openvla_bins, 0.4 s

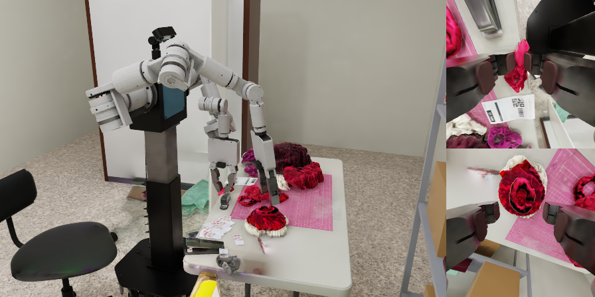R 194 200 1662, 17 92 37, -21 -33 92, 101. L 2 216 2024, 0 94 35, -90 -15 41, 27. Camera 900, 0 -94 -34

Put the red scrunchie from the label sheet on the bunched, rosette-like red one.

128 128 128 128 128 128 255 125 127 131 128 155 138 67
